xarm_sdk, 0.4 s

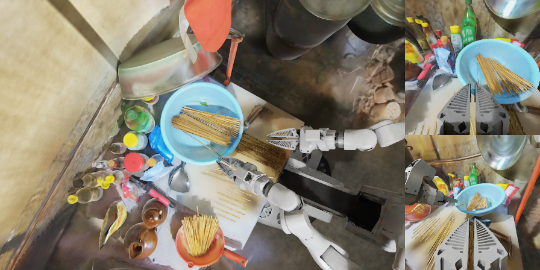R 415 -112 163, 83 32 -46, 31 -95 -9, 12. L 562 48 131, 76 -10 -65, -12 -99 2, 11. Camera 640 61 1379, 3 -6 -100, -92 -40 0
right.set_servo_cartesian([415.4, -112.2, 163.4, -168.7, -61.8, 8.2])
right.set_gripper_position(83)
left.set_servo_cartesian([561.7, 48.3, 130.9, 178.5, -49.8, -5.7])
left.set_gripper_position(80)

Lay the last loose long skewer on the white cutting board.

right.set_servo_cartesian([415.4, -112.3, 163.4, -168.7, -61.8, 8.2])
right.set_gripper_position(86)
left.set_servo_cartesian([592.0, 22.3, 133.6, 182.6, -47.3, -12.3])
left.set_gripper_position(88)
